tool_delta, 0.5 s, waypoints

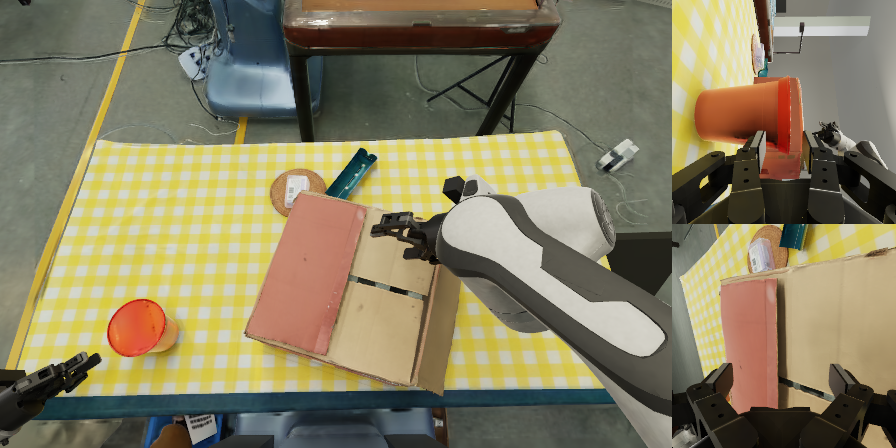R 98 619 235, -61 77 20, 73 64 -24, 85. L -506 761 38, 81 0 59, 0 -100 0, 34. Camera 876, -1 91 40, 100 1 0

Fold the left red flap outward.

R480464532520498499501 L500500500500500500501
